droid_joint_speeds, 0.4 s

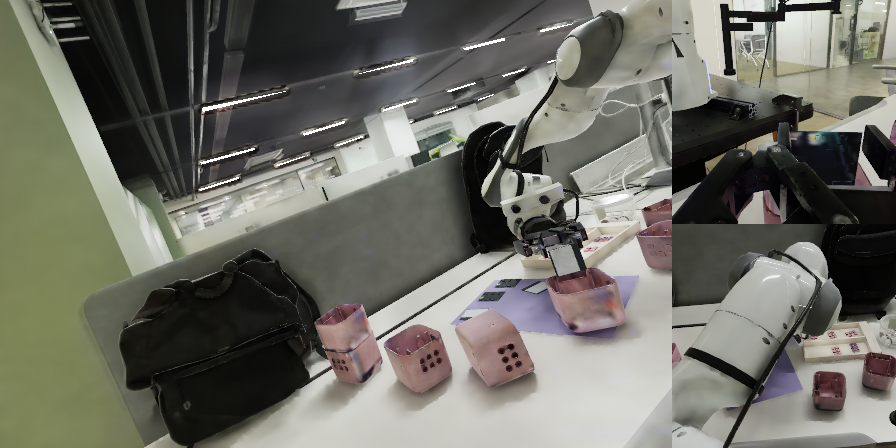R joints -28 67 18 -74 18 56 27, 417 12 143, -80 60 0, 60 80 -2, 53. Camera -83 600 399, 95 -30 -7, -31 -88 -36

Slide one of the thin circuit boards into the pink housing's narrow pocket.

[0.02, 0.11, -0.01, 0.16, -0.01, -0.05, 0.01, 0.85]
